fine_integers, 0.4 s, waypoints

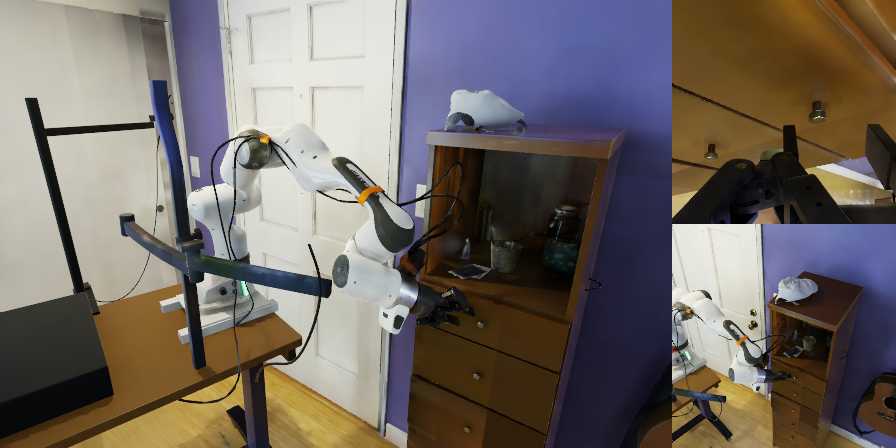R 740 269 -422, 35 82 -45, 62 16 77, 46. Camera 1202 -466 77, -75 58 -31, 61 79 0
74000,26890,-42220,-11794,-23396,-16007,4550

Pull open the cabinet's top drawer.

75859,31021,-44994,-11782,-23406,-16037,4471
